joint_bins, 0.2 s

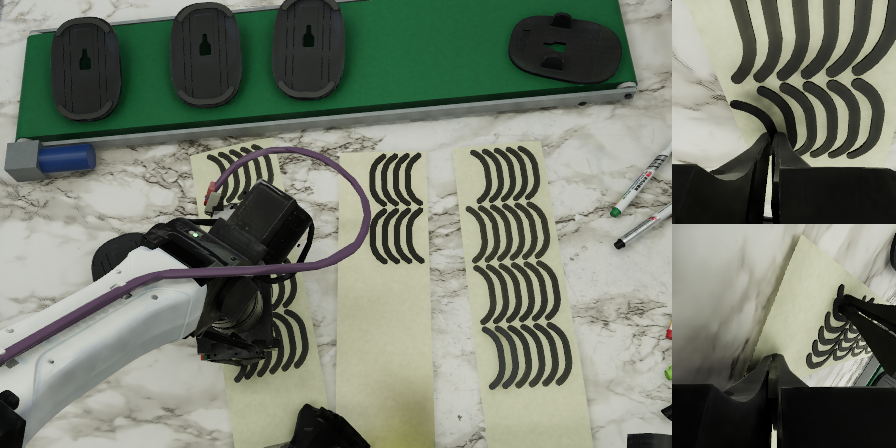R joints 84 109 53 7 16 -64, 128 115 14, 35 60 -72, 49 54 69, 0. L joints -33 90 49 -45 -9 -39, 201 187 17, 14 11 -98, 10 -99 -9, 5. Camera 4 0 852, 38 10 -92, 4 -99 -9

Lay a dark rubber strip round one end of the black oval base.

128 128 128 128 127 127 0 115 128 128 126 110 118 0
